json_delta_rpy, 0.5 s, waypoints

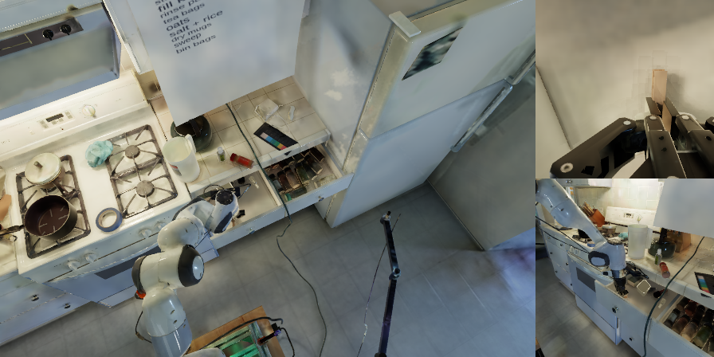R 554 -348 -148, 10 -4 -99, -27 -96 1, 10. Camera -61 -250 1436, 42 -20 -89, -43 -90 0

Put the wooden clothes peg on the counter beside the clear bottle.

{"arm": {"position": {"x": 54.0, "y": -7.3, "z": 197.0}, "rotation": {"roll": 1.7, "pitch": -1.8, "yaw": 3.8}, "grip": 0.00}}
